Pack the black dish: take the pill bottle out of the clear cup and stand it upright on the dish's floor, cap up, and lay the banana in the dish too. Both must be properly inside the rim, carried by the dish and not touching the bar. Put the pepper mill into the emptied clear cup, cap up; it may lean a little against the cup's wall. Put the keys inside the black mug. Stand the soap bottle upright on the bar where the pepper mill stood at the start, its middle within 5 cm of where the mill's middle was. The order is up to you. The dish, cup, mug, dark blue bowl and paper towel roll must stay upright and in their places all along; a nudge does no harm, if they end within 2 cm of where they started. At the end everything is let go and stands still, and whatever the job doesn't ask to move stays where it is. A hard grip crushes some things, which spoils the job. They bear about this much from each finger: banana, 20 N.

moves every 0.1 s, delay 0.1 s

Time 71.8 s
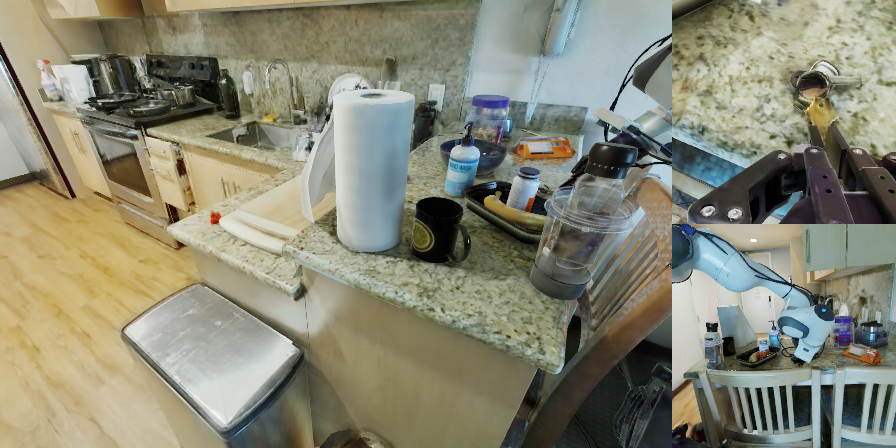C532 R646593443438577515523500597010e657481334

R499500498
R503492497
R506484497
R506472496502497497491
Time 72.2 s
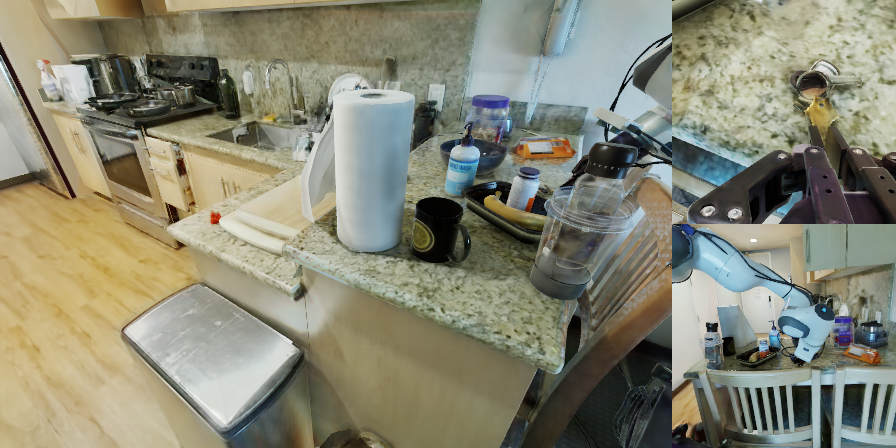C532 R646593442438577514523501597010e657481334

R504461497505494494491
R488446496507491490491
R473435495509489488491
R458431493510489487491
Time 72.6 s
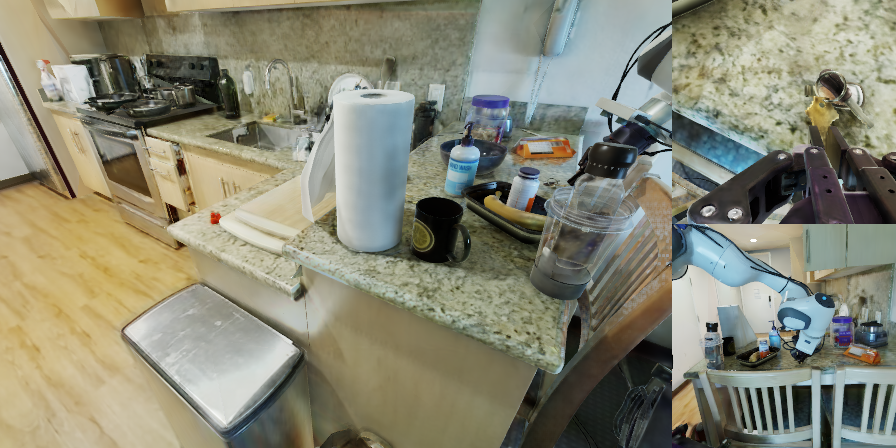C532 R647584441446583510513497599010e657478328

R451431491511489487491
R446436486511489487491
R445442482511489487491
R449452479510491489491
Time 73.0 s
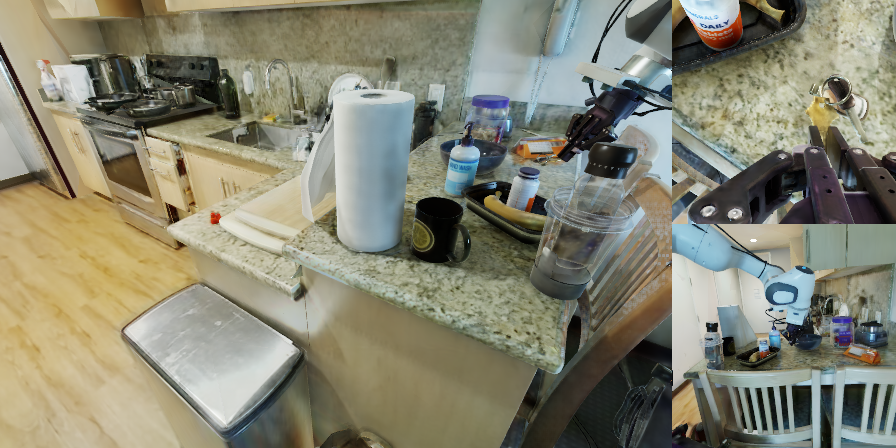C532 R632566438458590510498489599010e656473317

R454460478509492491491
R460466478509492492491
R473476484507494495491
R473478482508494495491
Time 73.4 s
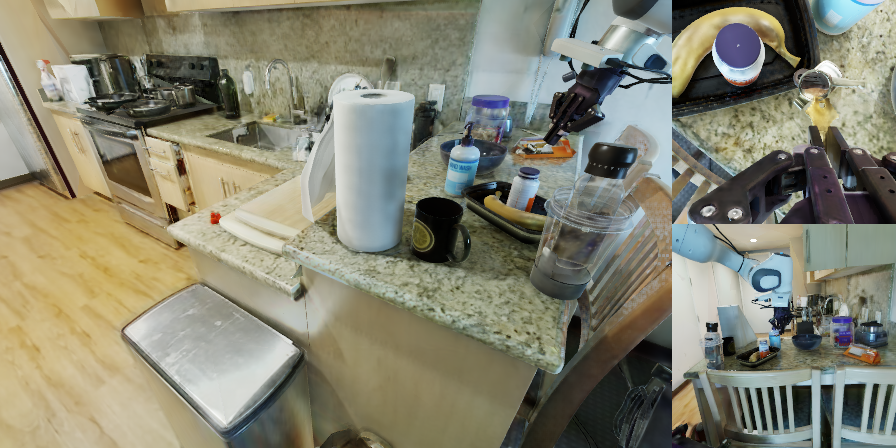C532 R620557434467594511488484598010e656470310

R470479480508493493491
R464478476509492492491
R469480480507494495491
R468481478508493495491
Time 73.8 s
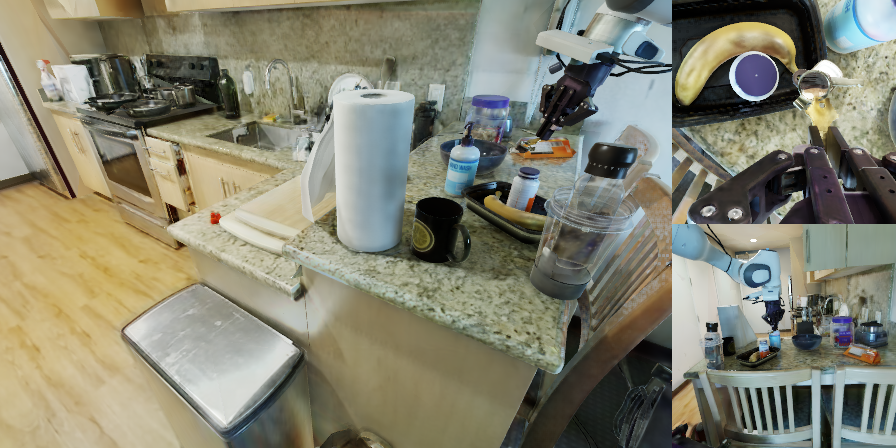C532 R612553429475596513479482596010e656469305

R469483476508492494491
R464483472509491492491
R471485477507493495491
R469486475507492495491
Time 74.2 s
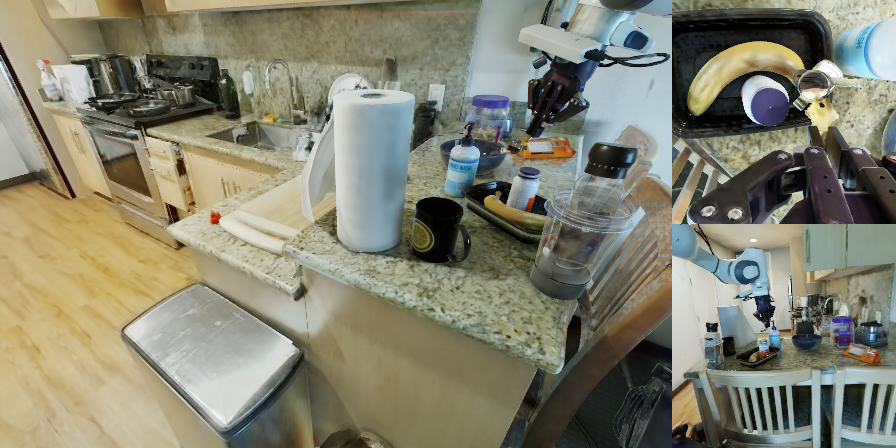C532 R603550423484597516470479593010e656469301

R469488473508491494491
R465488469508490492491
R460489465508489491491
R459489464508489491491
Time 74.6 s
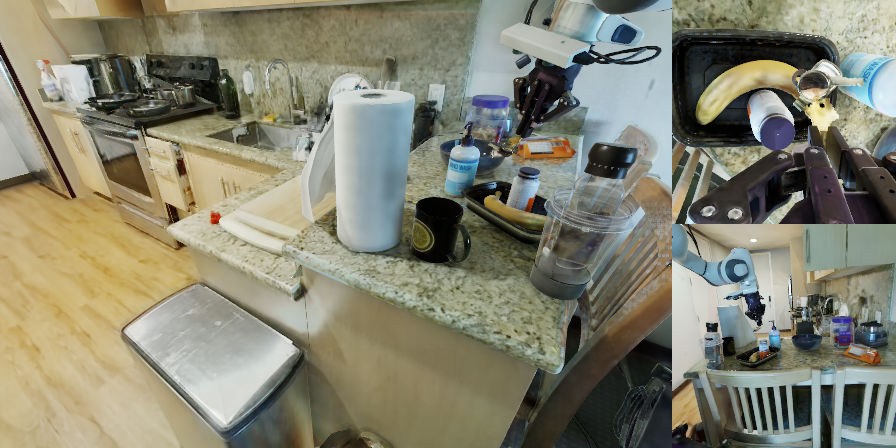C532 R594549416492598521460478589010e655468298

R461491463507489491491
R474492471505492494491
R475493472505492493491
R474493471505491492491
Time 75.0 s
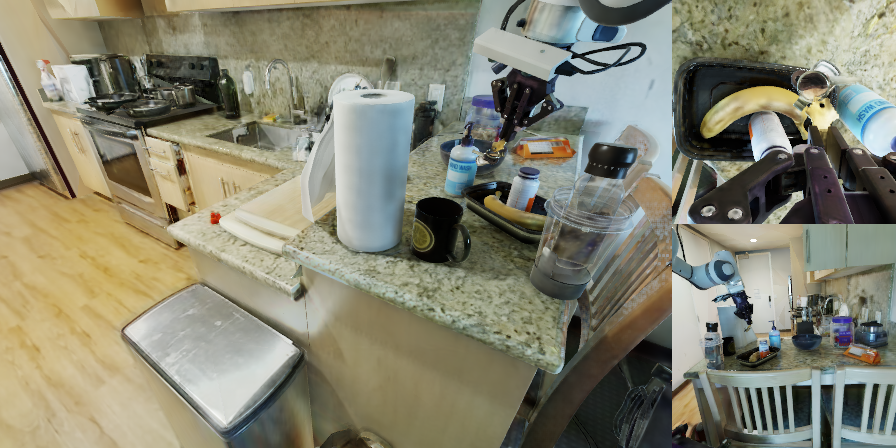C532 R582548408500596526449477583010e654468295

R467493467506490491491
R473493472504492494491
R471493472504492494491
R470494473504491492491
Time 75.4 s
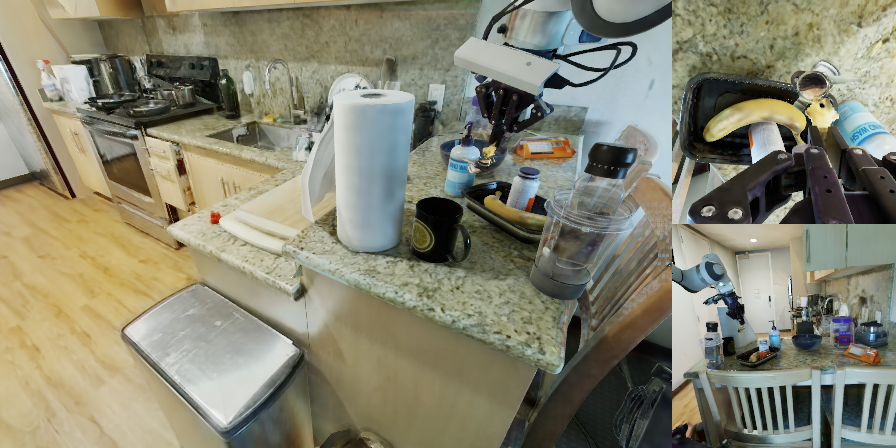C532 R573548400507595532440478577010e652468294

R464494471505490490491
R469495477504492493491
R468497479503492494491
R471499483503493494491
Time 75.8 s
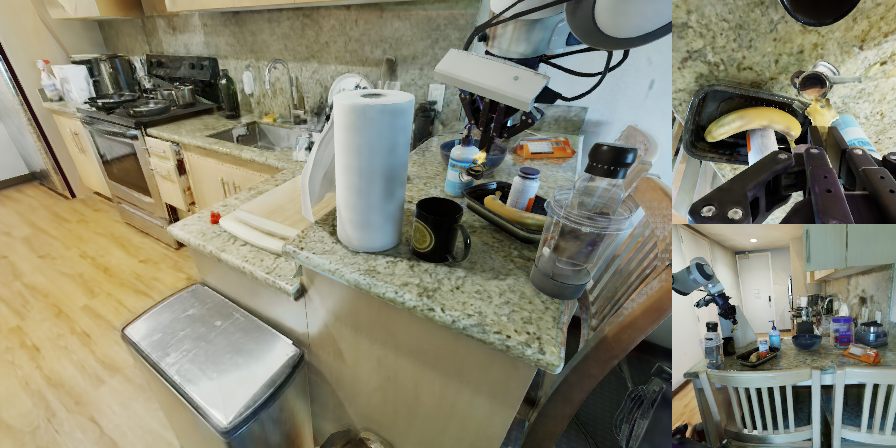C532 R566548393513592537433480572010e650468293

R472500484502493494491
R473500484502493494491
R476499486501494495491
R479499488501495496491
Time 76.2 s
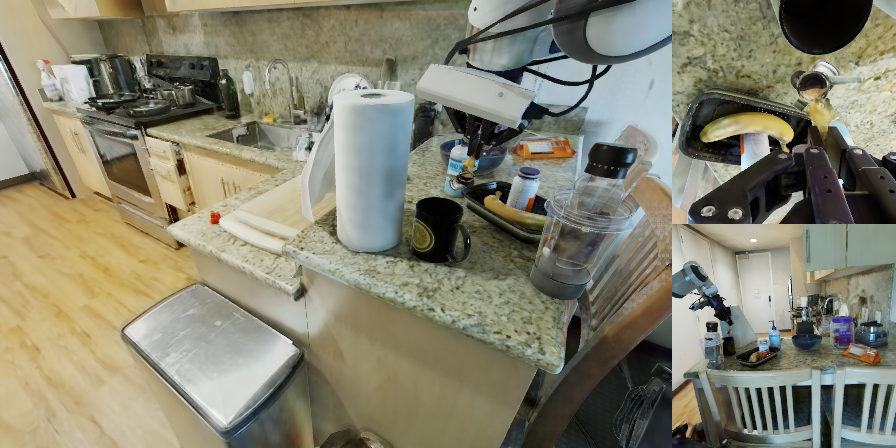C532 R560549388517589541427483567010e647469295

R482499490501495497491
R484499490501496497491
R486499490501496498491
R486499490500496498491
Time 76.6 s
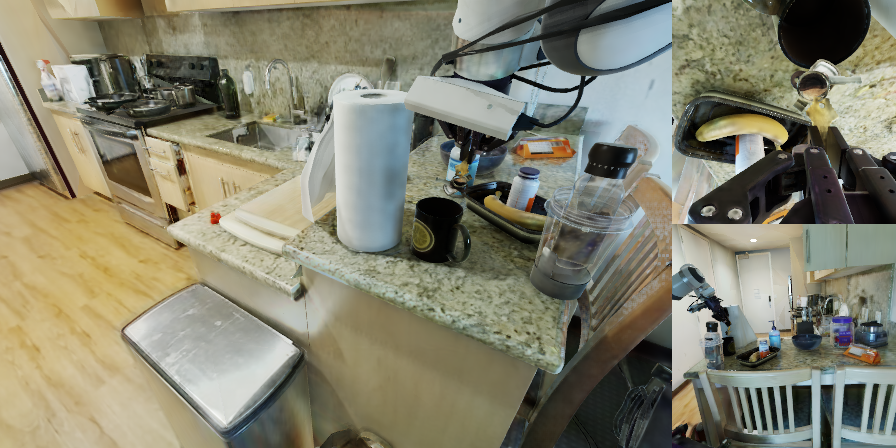C532 R556550386520588544425485564010e645469296

R486499490500496498491
R487498491500496498491
R489497492500497499491
R491496493
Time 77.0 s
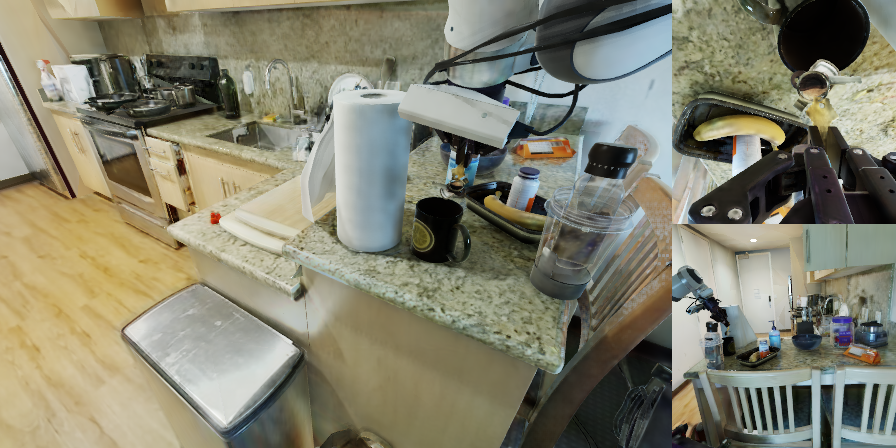C532 R555551385521587545423486563010e644469297

R493496494
R493495494
R493496494
R494496495
R496498496
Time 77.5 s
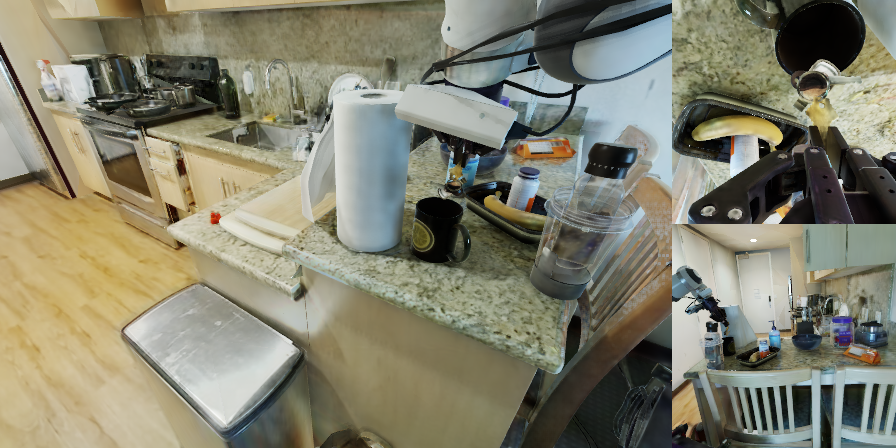C532 R553550384520587545423486562010e643470297

R498499497
R500501498
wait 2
R502509496
R503518493
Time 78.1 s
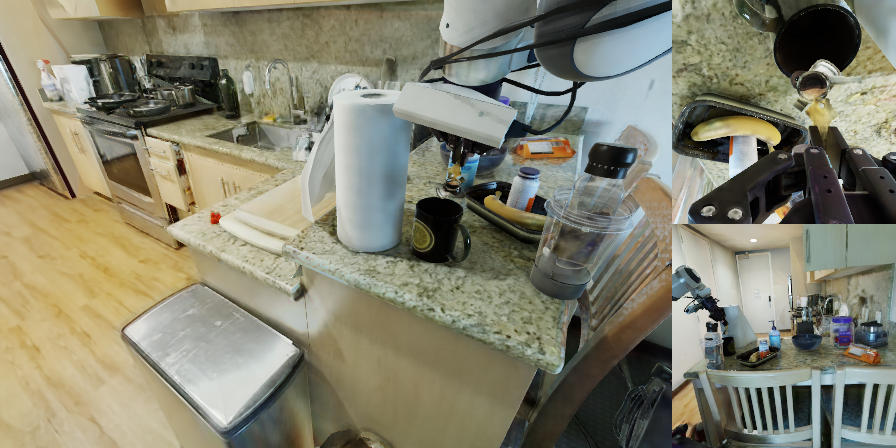C532 R553550384520587545422486561010e643470297

R500525495
R497530498
R495536499
R495537499
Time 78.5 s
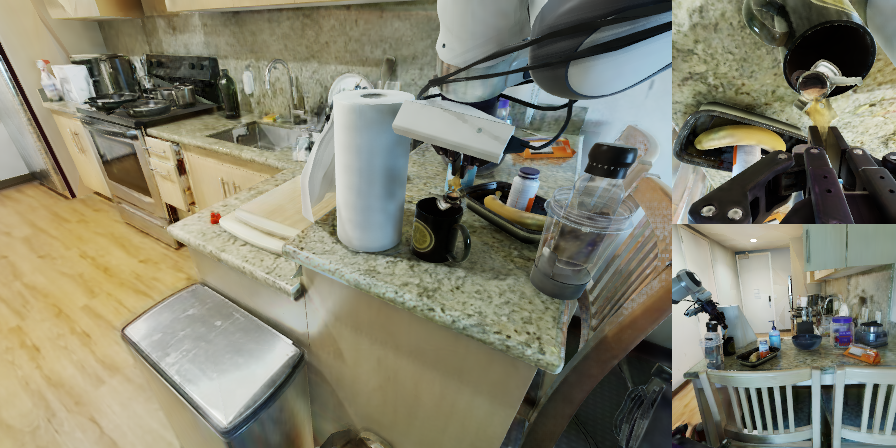C532 R553556382521587543422489561010e642470298

R496530500
R497526500502500502491
R498521500503500502491
R498519500503500503491
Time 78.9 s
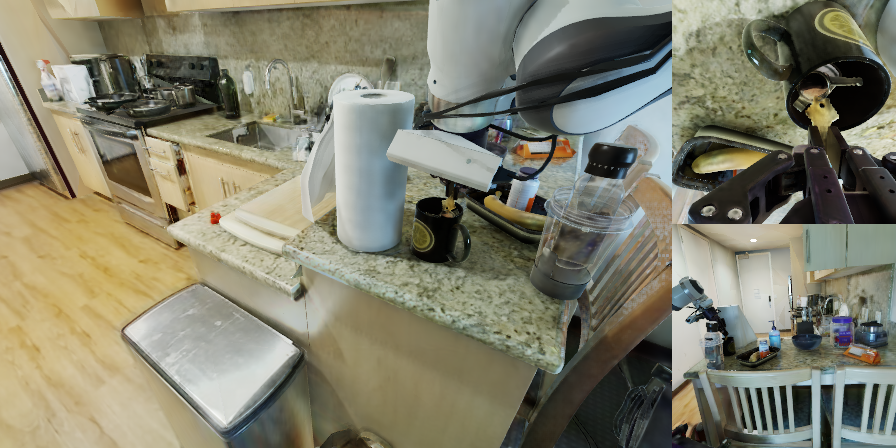C532 R552565382522588542422490561010e639471301

R499515501504500503491
R499513501504500502491
R499511501504500502491
R499511501504500502491
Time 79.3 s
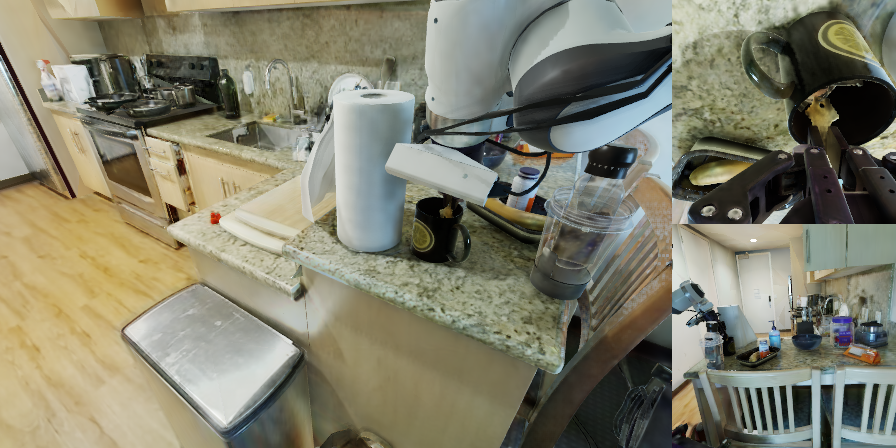C532 R551569381521588542422490561010e638471302

R499511501503500502491
R499512501503500502491
R499511501503500502491
R499509501504500502491
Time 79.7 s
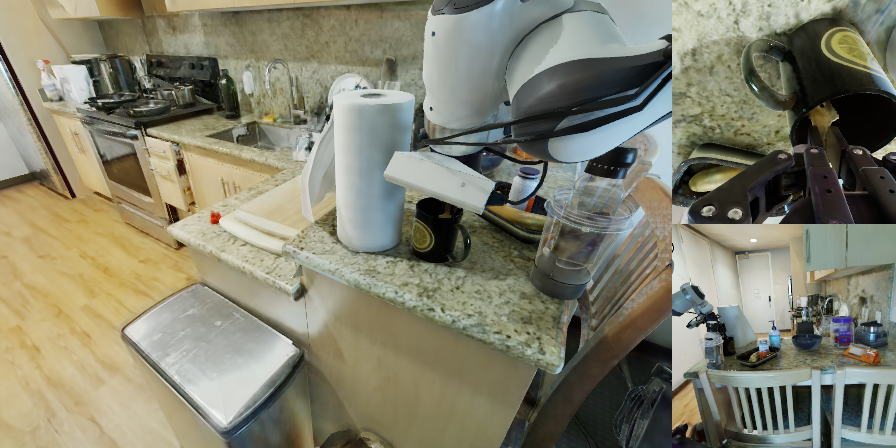C532 R551572381522588542422490561010e638472302

R499506501504500503491
R499504501504500503491
R500502501503500502491
R500502501503500502491
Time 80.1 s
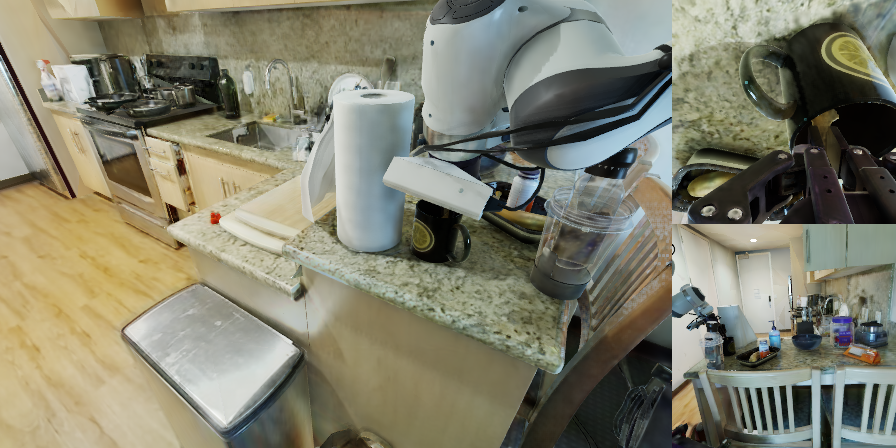C532 R551573381521588542422490561010e637472303

R500502501503500502491
R501501501503500502491
hold
R502499500
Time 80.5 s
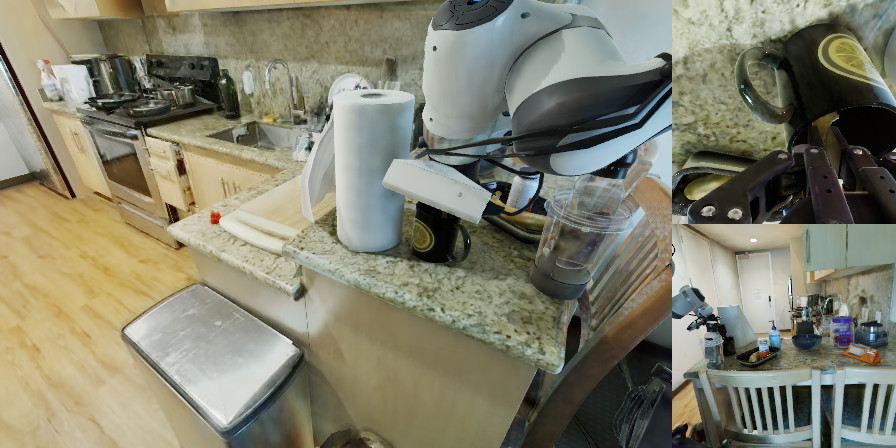C532 R551574381520588544422487561010e637472303

R502497500
R502497500
R502497500
hold
